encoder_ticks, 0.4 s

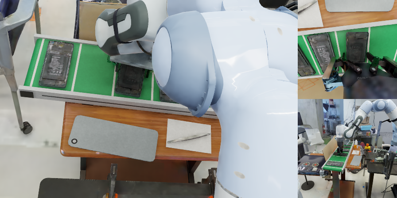R joints 1 42 4 -101 -4 143 20, 655 59 46, 0 1 -100, 22 98 1, 85. Camera 1 200 893, 54 -18 -82, -9 -98 15
2064,2525,2090,897,1997,3679,2275,85

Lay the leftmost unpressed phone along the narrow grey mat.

2069,2499,2087,885,1994,3664,2276,62
